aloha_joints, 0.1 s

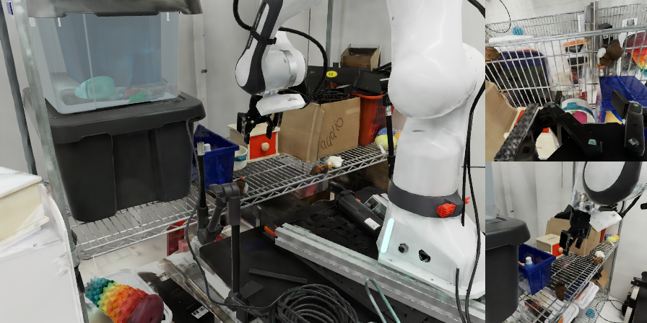R joints 18 20 -18 -134 6 169 -1, 584 -17 165, 26 -6 -96, 6 100 -5, 73. Camera -428 650 569, 80 -48 -37, -52 -85 -1
[0.316, 0.352, -0.313, -2.339, 0.106, 2.947, -0.012, 0.84]

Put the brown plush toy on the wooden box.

[0.496, 0.401, -0.425, -2.352, 0.059, 2.987, 0.202, 0.83]
